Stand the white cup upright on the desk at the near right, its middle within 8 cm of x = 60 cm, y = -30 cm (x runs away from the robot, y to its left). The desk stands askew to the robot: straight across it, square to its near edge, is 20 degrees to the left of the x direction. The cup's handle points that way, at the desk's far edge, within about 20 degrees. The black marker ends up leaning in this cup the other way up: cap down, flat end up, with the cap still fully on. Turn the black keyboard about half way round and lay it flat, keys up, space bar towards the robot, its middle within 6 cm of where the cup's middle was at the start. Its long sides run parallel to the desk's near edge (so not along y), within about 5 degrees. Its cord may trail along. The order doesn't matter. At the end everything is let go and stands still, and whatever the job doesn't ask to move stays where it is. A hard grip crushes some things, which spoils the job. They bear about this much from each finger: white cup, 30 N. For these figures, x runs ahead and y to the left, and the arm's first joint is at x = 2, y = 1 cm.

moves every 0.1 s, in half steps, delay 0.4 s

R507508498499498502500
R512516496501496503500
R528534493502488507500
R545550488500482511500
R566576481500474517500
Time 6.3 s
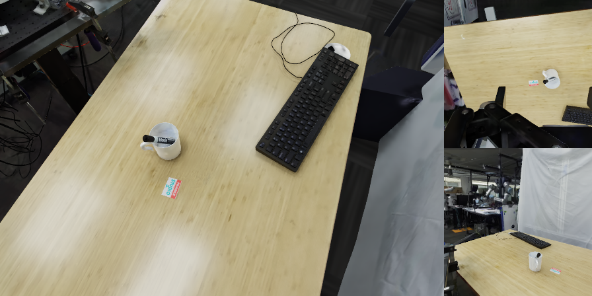C564 R391539353513597480548511587088e313483464

R582596474500466523500
R596616469501460528500
R607630464502456530500
R612638460503454533500
R616642457502452535500
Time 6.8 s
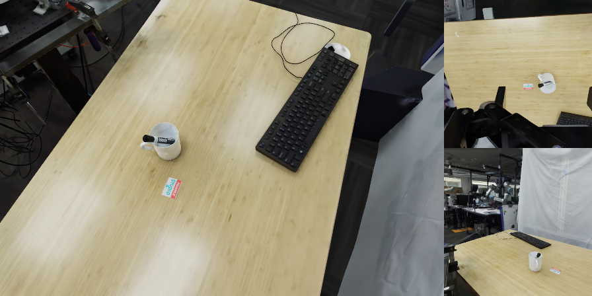C564 R397547352510598482541512590088e316478457

R618638451502452537500
R621638448502452537500
R624638445504452536500
R627640444504450536500
R629642443502450535500
